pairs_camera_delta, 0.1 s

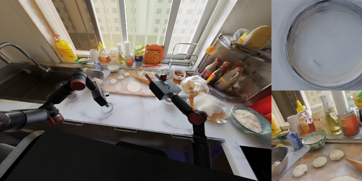R 95 -85 531, -49 -67 56, 82 -13 56, 70. L -217 84 672, 16 57 80, 49 66 -57, 66. Base. Head 12 50. Camera 625, -1 -64 -76

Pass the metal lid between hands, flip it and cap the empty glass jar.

R: position x=+0 y=+0 z=+0 rotation rx=-0.1 ry=+0.0 rz=+0.0 | L: position x=-9 y=-1 z=+16 rotation rx=+0.0 ry=+0.2 rz=+0.1 grip=-10 | base forward=+0 left=+0 turn_left=+0.0
